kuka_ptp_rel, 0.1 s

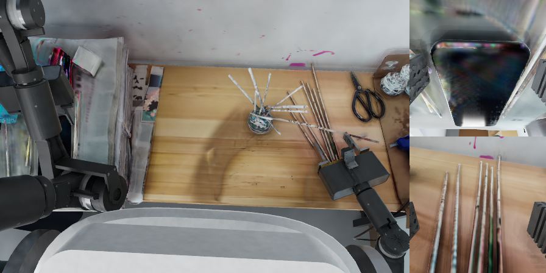R joints -133 82 99 -112 96 26 -93, 370 -321 41, 87 35 -34, 37 -93 1, 80. L joints -110 -114 93 -115 25 153 -3, 350 357 186, -31 -10 -95, 16 -99 6, 80. Camera 62 -3 1022, 30 1 -95, 5 -100 0

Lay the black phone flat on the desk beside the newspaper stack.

L: PTP_REL {A1 0.15, A2 -0.02, A3 0.00, A4 0.00, A5 -0.02, A6 -0.13, A7 -0.02}
